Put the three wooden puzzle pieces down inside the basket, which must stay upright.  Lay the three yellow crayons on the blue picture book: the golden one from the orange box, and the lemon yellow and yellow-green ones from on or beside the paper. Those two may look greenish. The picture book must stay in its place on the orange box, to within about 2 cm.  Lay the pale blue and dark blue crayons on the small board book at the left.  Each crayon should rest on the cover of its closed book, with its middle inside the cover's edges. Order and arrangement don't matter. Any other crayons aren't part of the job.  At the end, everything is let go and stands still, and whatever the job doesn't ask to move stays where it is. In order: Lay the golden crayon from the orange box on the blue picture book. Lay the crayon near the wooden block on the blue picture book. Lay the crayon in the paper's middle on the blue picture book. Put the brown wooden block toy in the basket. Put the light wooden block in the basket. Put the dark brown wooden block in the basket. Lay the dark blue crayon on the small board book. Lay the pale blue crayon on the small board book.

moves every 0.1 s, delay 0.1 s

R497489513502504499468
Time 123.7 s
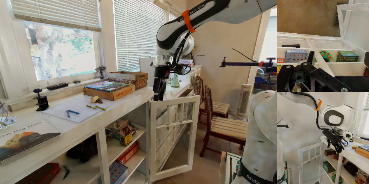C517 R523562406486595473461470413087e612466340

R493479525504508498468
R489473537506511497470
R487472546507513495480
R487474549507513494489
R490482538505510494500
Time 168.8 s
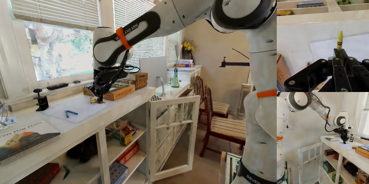C517 R447562417481597515438500422007e565475355

R505469538
R504469545500496499493
R501474548499495500493
R496485535498495500493
R492491536497495500493
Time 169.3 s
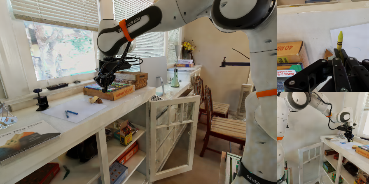C517 R452551432481597518437502422007e566475357

R489495539497495500493
R488496546498495500493
R487498538498495500493
R487500540498495500493
R486501542497494500493
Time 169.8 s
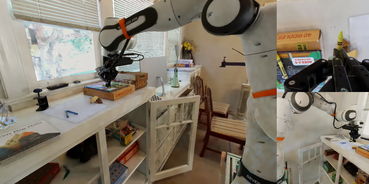C517 R454549444482597517438503421007e563478362

R486500548497494501493
R487501539498495501493
R486505542498495501493
R485508542498494501493
R485509544497494501493
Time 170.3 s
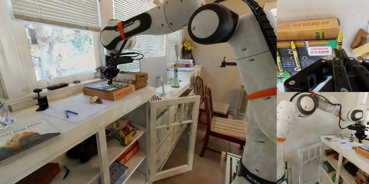C517 R454548458482597517440503420007e558484369

R485509539498494501493
R484514534498495501493
R483516527498495502493
R483518521498495502493
R485517518497495502493
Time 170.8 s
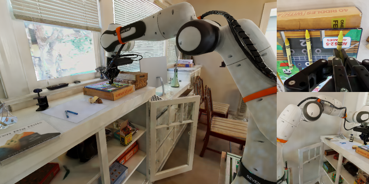C517 R452552468483597517441503420007e553491375

R487515516497495502493
R488512514497495502493
R488511513498495502493
R488511512498495502493
R489511511497496502493
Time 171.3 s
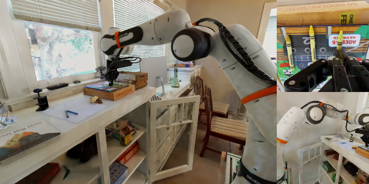C517 R451555472483597517441504419007e550495378

R490511510497496502493
R490509509497496503493
R491507507497496503493
R491506505497495503493
R491505504497495502493
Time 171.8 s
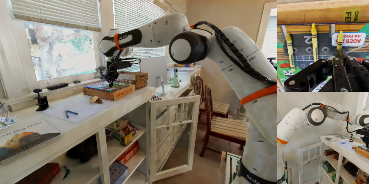C517 R451557474483597517441503419007e549497380

R491505504497495502517
R491506503497496502517
R492504505498496503516
R493501504499498502508
R500500500500500500500
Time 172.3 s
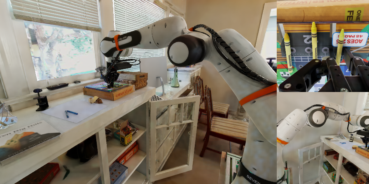C517 R450558475482597514443501418024e549499381

R500500500
hold
hold
R504489494500504500529
R507478488500508499529
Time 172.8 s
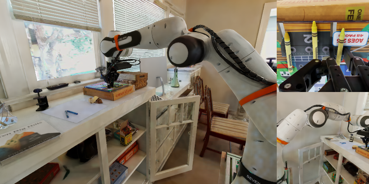C517 R450558475482597514443501418025e549499381

R508470476499516499527
R508463465499523499518
R504464456500527498509
R502470452501529497500
R499479450501530497500
